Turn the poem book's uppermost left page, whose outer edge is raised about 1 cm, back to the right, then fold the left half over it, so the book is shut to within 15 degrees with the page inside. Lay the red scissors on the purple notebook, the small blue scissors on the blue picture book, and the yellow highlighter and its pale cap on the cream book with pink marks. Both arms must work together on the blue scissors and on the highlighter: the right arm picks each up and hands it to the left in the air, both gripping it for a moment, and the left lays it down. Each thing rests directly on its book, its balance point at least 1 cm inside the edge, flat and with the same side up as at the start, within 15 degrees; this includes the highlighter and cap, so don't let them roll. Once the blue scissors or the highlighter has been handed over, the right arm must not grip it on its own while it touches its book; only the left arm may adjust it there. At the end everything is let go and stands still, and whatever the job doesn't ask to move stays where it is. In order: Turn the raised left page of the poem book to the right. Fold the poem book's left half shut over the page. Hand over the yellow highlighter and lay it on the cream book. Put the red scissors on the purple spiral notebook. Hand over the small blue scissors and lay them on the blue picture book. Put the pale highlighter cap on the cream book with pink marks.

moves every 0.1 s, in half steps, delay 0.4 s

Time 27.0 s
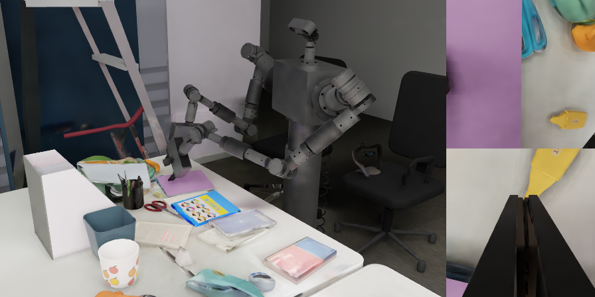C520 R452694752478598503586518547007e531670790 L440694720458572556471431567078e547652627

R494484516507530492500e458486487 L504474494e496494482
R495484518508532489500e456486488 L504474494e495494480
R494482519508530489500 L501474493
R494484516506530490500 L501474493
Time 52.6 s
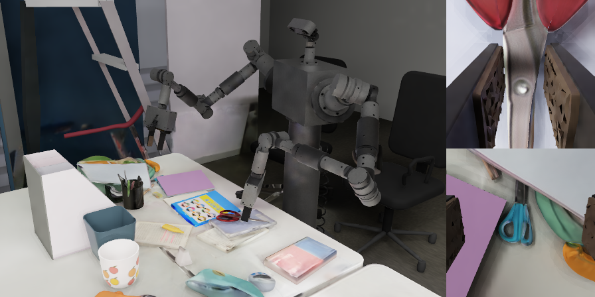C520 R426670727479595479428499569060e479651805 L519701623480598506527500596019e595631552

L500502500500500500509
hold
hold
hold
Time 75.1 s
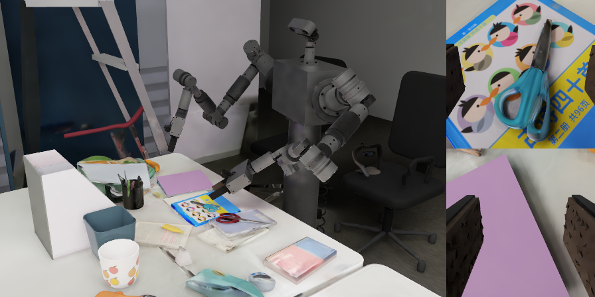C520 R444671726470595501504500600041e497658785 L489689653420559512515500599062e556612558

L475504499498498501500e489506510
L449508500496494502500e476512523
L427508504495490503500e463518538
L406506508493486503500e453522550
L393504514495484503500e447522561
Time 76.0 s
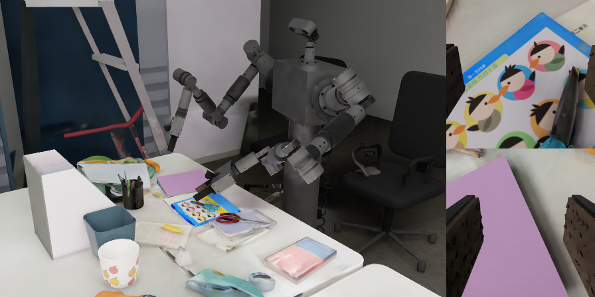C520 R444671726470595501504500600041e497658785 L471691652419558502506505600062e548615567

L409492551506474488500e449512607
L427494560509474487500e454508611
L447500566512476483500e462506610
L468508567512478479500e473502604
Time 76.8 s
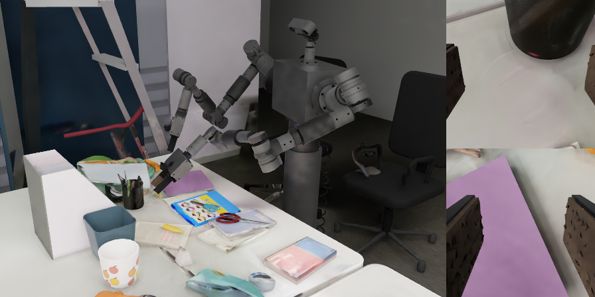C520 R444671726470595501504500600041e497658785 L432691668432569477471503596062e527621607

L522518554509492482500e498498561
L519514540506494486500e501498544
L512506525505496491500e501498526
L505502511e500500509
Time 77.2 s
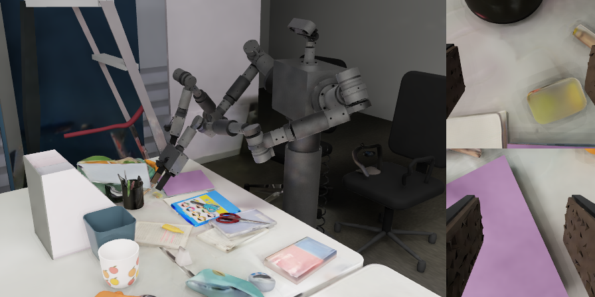C520 R444671726470595501504500600041e497658785 L432694682447581476459501591062e524621626

hold
hold
hold
hold
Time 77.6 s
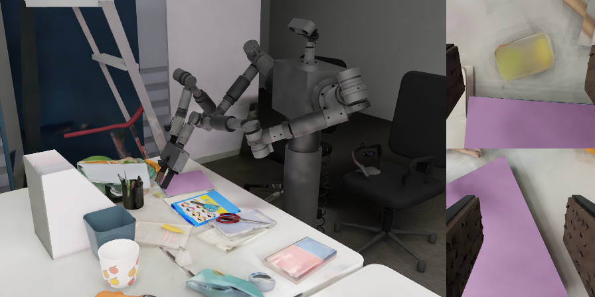C520 R444671726470595501504500600041e497658785 L435697689455587477456501590062e524620634

L491508495
L483514493500502500500
L483518493
L485520492
L490522494
L494524496
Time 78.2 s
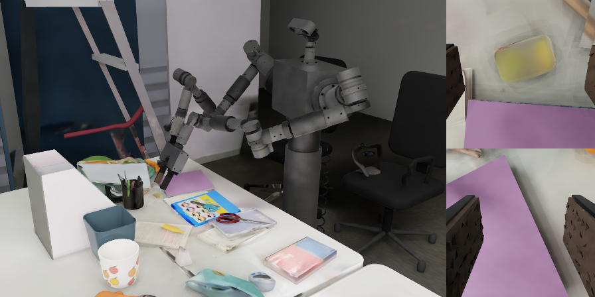C520 R444671726470595501504500600041e497658785 L434698688456587477456501590062e525621635

L495526498500502500500
L497526499
L500520500
L500514500
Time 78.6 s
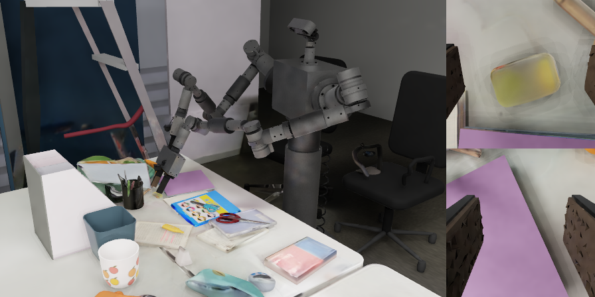C520 R444671726470595501504500600041e497658785 L431701686455587478456500590062e525621636

L500512500
L500512500
L500506500500500500495
L500502500500500500495
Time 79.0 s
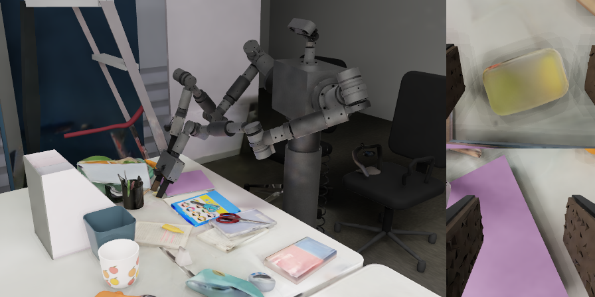C520 R444671726470595501504500600041e497658785 L431706686455587478457500590062e526623638

L500502500500500500492
L500500500500500500492
L500500500500500500492
L502502499500500500492
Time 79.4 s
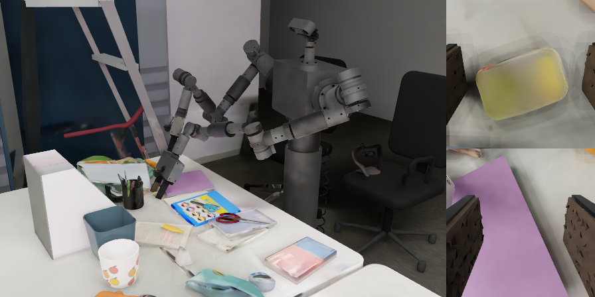C520 R444671726470595501504500600041e497658785 L430707687455586478457500590059e526624639

L502502499500500500492
L500502500500500500492
L501500502500500500492
L500500500500500500495
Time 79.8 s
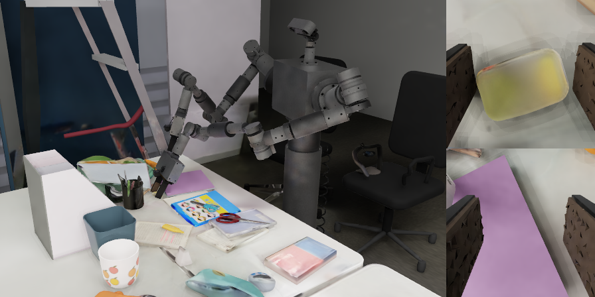C520 R444671726470595501504500600041e497658785 L430707687454586478457500591048e526624639

L500502500500500500495
L502490499500500500506
L502478499
L500472500
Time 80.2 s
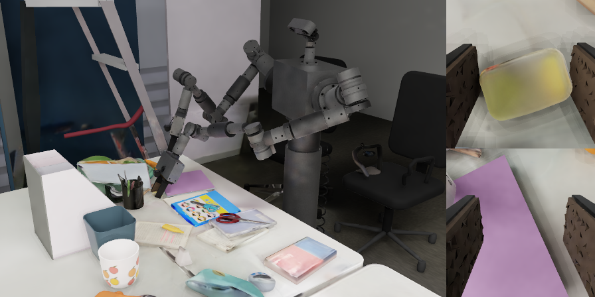C520 R444671726470595501504500600041e497658785 L430707687454586478458500591044e526624638

L501470502
L503470501
L504472503
L504474505
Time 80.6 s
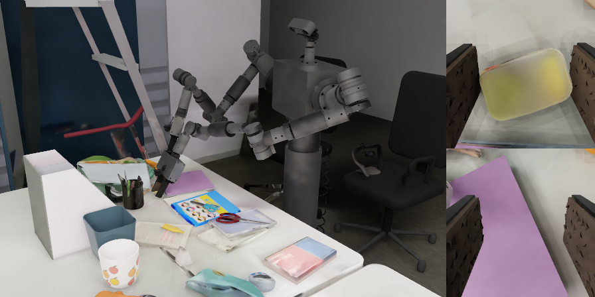C520 R444671726470595501504500600041e497658785 L431706686455586478457501591044e526623637

L507474505
L512476506
L512476507
L514476506
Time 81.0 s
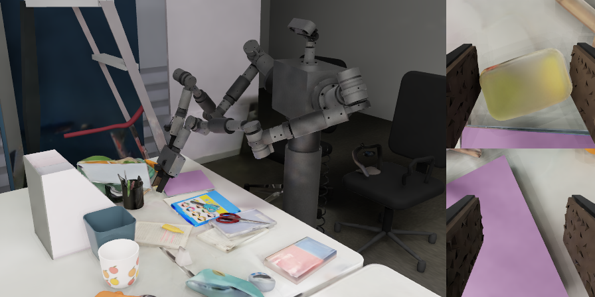C520 R444671726470595501504500600041e497658785 L432701687455586478458501591044e525621635

L514478506
L507488505
L501496502
hold
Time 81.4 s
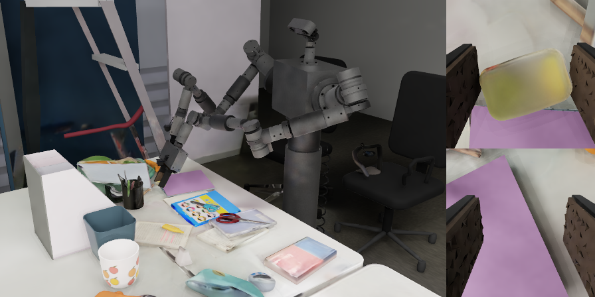C520 R444671726470595501504500600041e497658785 L434695688455587478458501591044e524620633

hold
L497502486502500499500e500502487
L491508444505504496500e503510447
L484512390505508493500e512522396
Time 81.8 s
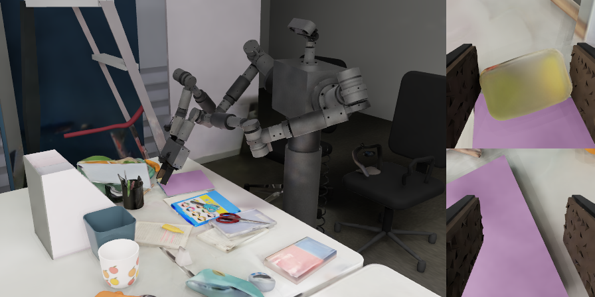C520 R444671726470595501504500600041e497658785 L436693689455587478458501591044e524619631

L483514337506510495500e530528355
L490510300505512497500e550530329
L505500280503512501500e572524323
L518488280499512503500e587516336
L528480300494510505500e591506358
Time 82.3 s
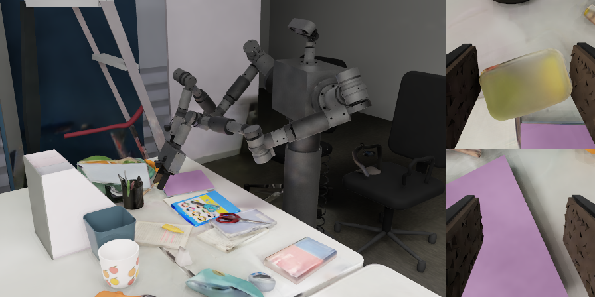C520 R444671726470595501504500600041e497658785 L433694674457589483462499593044e526622617

L529478344492508506500e579498393
L521484405495506504500e552496437
L509494463e521498474
L503500492
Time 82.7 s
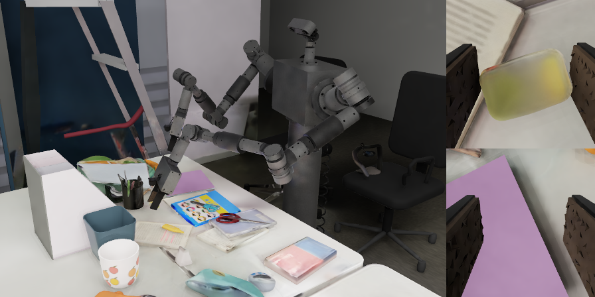C520 R444671726470595501504500600041e497658785 L435692630454588488472499596044e539626584

hold
hold
hold
hold
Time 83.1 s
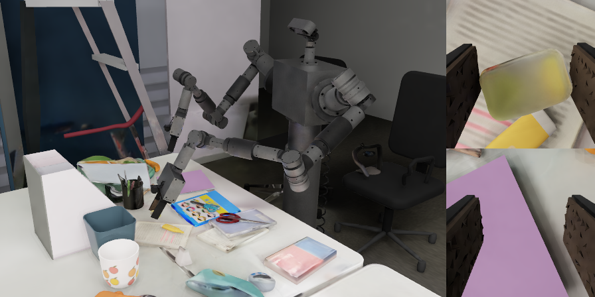C520 R444671726470595501504500600041e497658785 L438690613452587487475501597044e549625571

L492508497
L487518495
L484522494
L484522494
L484520494
L484522494
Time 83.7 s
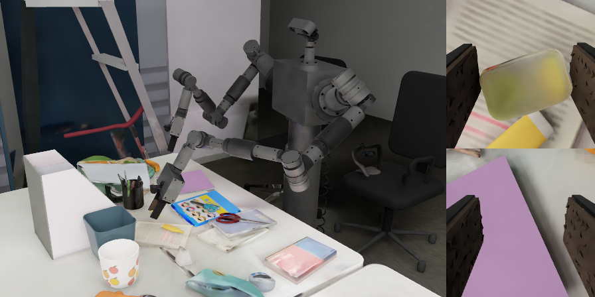C520 R444671726470595501504500600041e497658785 L437691613452587488475500597044e549626572

L485522496
L485522496
L490524498
L496526500
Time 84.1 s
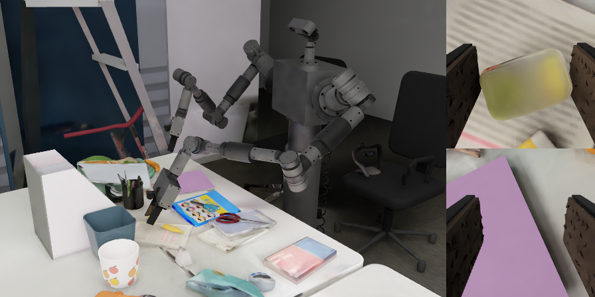C520 R444671726470595501504500600041e497658785 L434696612452587488475500597044e548627574

L498522501
L500516500
L500512500
L500512500
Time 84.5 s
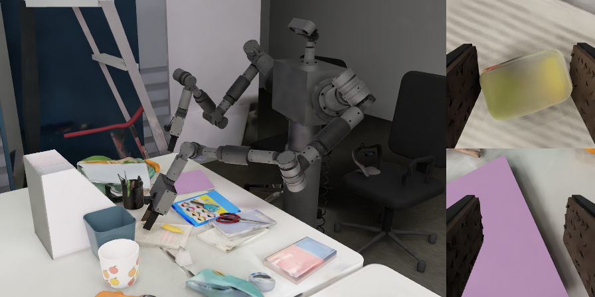C520 R444671726470595501504500600041e497658785 L431700611452587488475500597044e547628576

L500506500500500500516
L500502500500500500516
L500500500500500500506
hold
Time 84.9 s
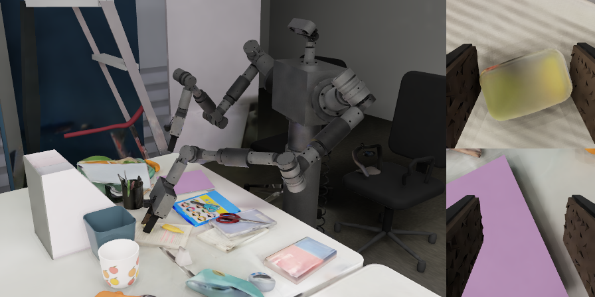C520 R444671726470595501504500600041e497658785 L431703611452587488475500597044e547629577

hold
hold
L502490499
L504478500
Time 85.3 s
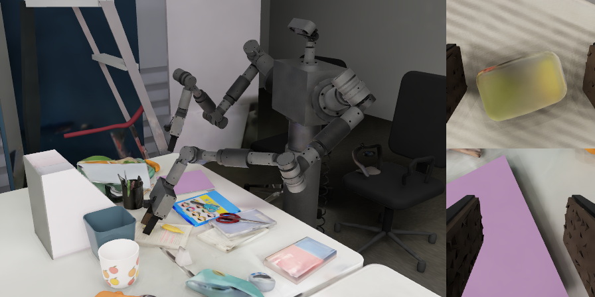C520 R444671726470595501504500600041e497658785 L431704612451587488476500597060e547629577

L503472501
L503474501
L503472501
L505472502
L505472502
L504472500
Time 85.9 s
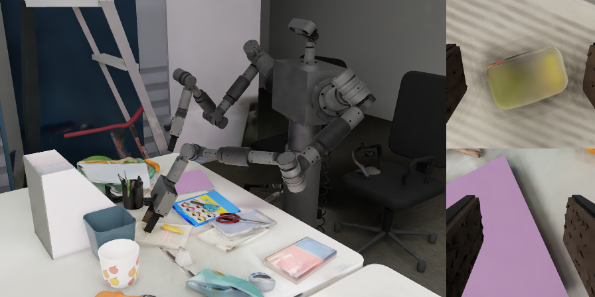C520 R444671726470595501504500600041e497658785 L432701611452587488476500597060e547628576

L503472501
L504472503
L503484501
L500496500
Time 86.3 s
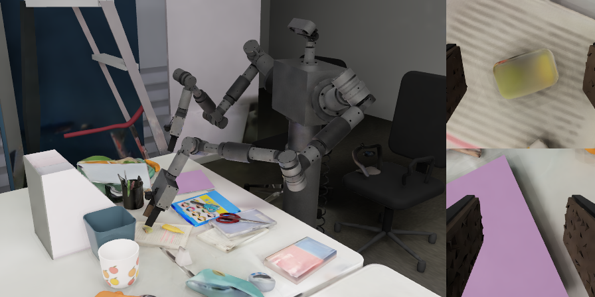C520 R444671726470595501504500600041e497658785 L433695612452587488476500597060e547626574

hold
hold
hold
hold
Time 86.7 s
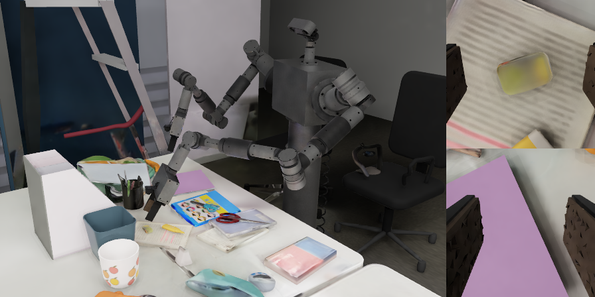C520 R444671726470595501504500600041e497658785 L433691612452587488476500597060e547625573

hold
hold
hold
hold
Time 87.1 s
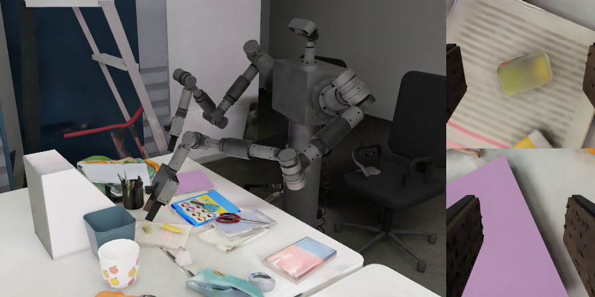C520 R444671726470595501504500600041e497658785 L433691612452587488476500597060e547625573

hold
hold
hold
hold
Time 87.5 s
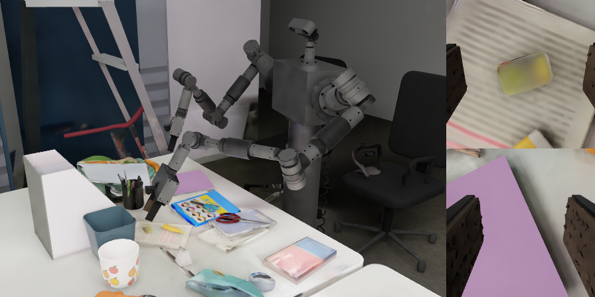C520 R444671726470595501504500600041e497658785 L433691612452587488476500597060e547625573

done
